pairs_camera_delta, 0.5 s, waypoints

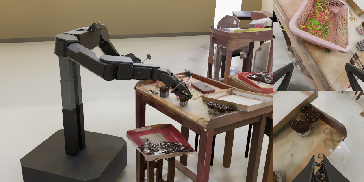R 278 29 1640, 76 66 0, -27 31 -91, 15. L 85 -109 2138, 72 69 -6, -5 -3 -100, 99. Camera 695, 0 -94 -34

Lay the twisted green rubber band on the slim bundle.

R: position x=-85 y=-65 z=+183 rotation rx=+0.9 ry=-1.1 rz=-0.9 grip=-5 | L: grip=-1
